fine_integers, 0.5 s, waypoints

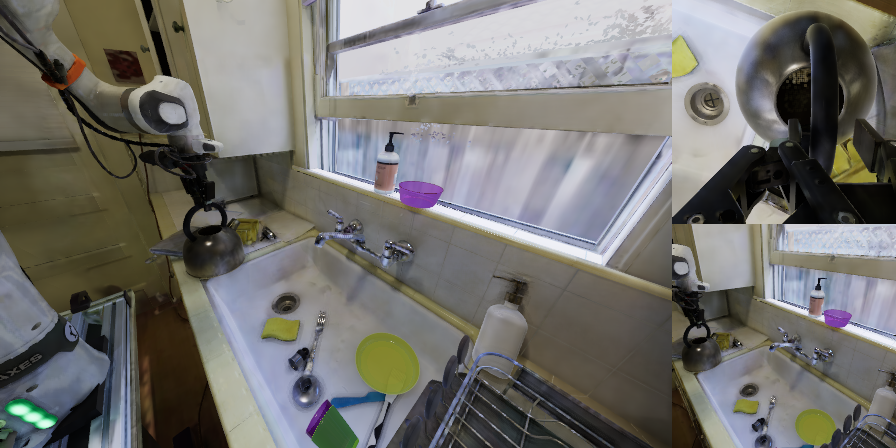R 326 304 223, -4 0 -100, -35 94 1, 45. Camera 239 -460 499, 58 67 -46, 76 -65 1
32648,30380,22317,5503,-30507,-102,4459

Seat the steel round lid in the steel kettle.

33162,29755,26081,5696,-30478,-81,4769
